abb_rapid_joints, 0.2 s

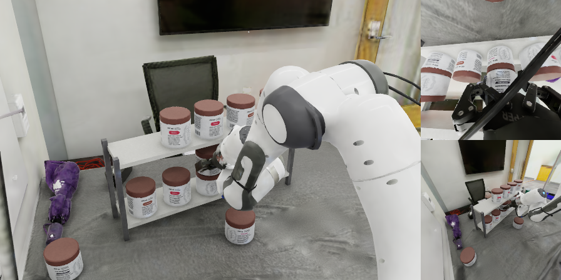R joints 24 38 -19 -117 -18 201 26, 742 116 169, 72 7 -69, -8 100 1, 86. Camera -259 433 843, 84 -26 -48, -29 -96 0
MoveAbsJ [23.7,37.9,-19.3,-116.7,-17.8,200.9,26.4], vmax, fine, tool0;
g_MoveTo 86.3;

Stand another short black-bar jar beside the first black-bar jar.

MoveAbsJ [22.0,40.2,-17.8,-112.0,-18.5,198.3,26.7], vmax, fine, tool0;
g_MoveTo 86.2;
